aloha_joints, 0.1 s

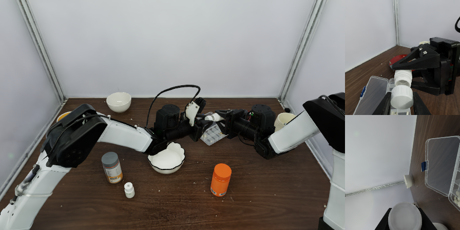R joints 20 111 44 57 -19 96, 446 -177 123, 76 62 -17, -22 1 -98, 31. L joints -51 138 92 39 7 2, 411 -129 130, 54 -83 -12, -84 -54 -2, 28. Camera -193 -8 648, 78 1 -63, 1 -100 0
[-0.884, 2.414, 1.609, 0.683, 0.113, 0.039, 0.31, 0.352, 1.931, 0.764, 0.997, -0.325, 1.669, 0.35]

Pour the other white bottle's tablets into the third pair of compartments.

[-0.884, 2.415, 1.608, 0.687, 0.108, 0.010, 0.00, 0.322, 1.930, 0.761, 1.009, -0.320, 1.673, 0.00]
